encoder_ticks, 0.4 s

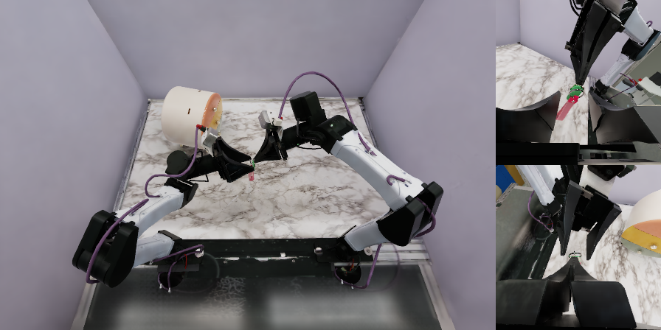R joints 33 88 86 -42 -62 -39, 228 9 294, -21 92 -32, 98 21 -2, 2. L joints -26 71 29 59 51 -40, 228 41 270, 22 -96 19, -89 -12 44, 56. Camera -113 44 852, 49 -1 -87, -1 -100 0
2427,3046,3029,1570,1345,1599,2,1754,2853,2378,2723,2627,1596,56

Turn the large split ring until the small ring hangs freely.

2427,3046,3029,1570,1345,1599,0,1757,2853,2362,2765,2635,1558,56
